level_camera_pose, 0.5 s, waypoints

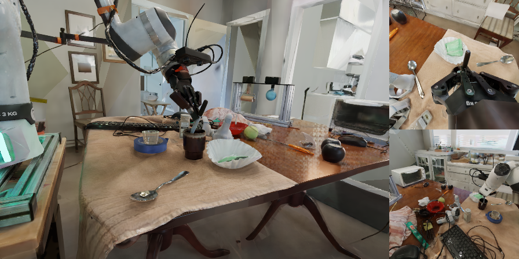R 12 100 600, 46 80 -38, -61 -3 -79, 10. Camera 236, 1 23 97, 100 -6 0
R503525400546580462439497421010

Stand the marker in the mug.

R502526401547580463439500421000
